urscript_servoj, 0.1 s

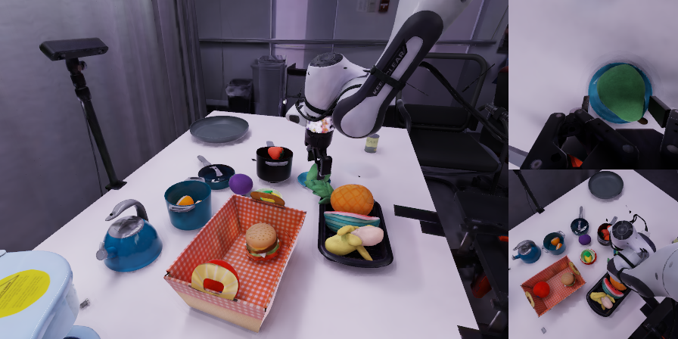R joints -14 39 -11 -113 -21 158 -32, 564 -287 50, 1 -28 -96, -48 84 -25, 79. Camera 505 507 494, 26 -83 -50, -95 -30 -1
servoj([-0.2444, 0.6840, -0.1865, -1.9649, -0.3596, 2.7506, -0.5572])
rq_move(27)

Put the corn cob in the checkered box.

servoj([-0.2204, 0.5657, -0.1728, -1.9945, -0.2516, 2.6281, -0.4295])
rq_move(28)
